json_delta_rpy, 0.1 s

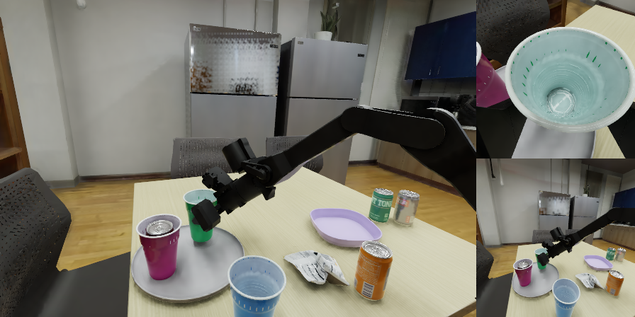R 550 276 92, 60 48 -64, 62 -78 0, 74. Camera 19 425 393, 88 -39 -26, -40 -92 3

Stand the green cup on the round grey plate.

{"arm": {"position": {"x": -0.1, "y": 0.1, "z": -1.5}, "grip": 0.84}}
